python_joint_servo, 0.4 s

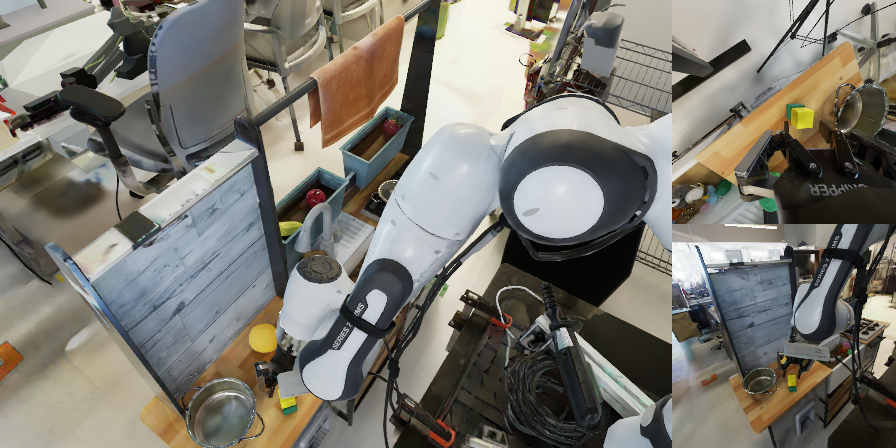R joints 0 54 17 -113 0 173 41, 566 230 58, 8 27 -96, 51 82 27, 54. Camera 272 441 933, 41 -53 -74, -79 -61 0
arm.servo_j([0.006, 0.934, 0.299, -1.969, 0.005, 3.018, 0.709])
arm.gripper.move(0.054)

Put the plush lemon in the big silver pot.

arm.servo_j([-0.028, 0.789, 0.312, -2.054, -0.056, 2.955, 0.649])
arm.gripper.move(0.061)
